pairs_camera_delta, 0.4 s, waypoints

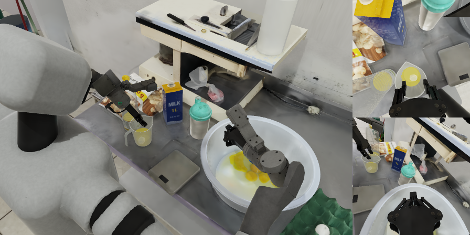R 170 33 892, -29 -37 88, 83 -55 5, 0. L -139 10 1103, 36 48 80, 52 61 -60, 46. Camera 932, 0 -70 -71

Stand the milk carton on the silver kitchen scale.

R: rotation rx=+0.1 ry=+0.1 rz=-0.1 | L: position x=+4 y=-2 z=-3 rotation rx=+0.0 ry=+1.3 rz=+0.7 grip=+1
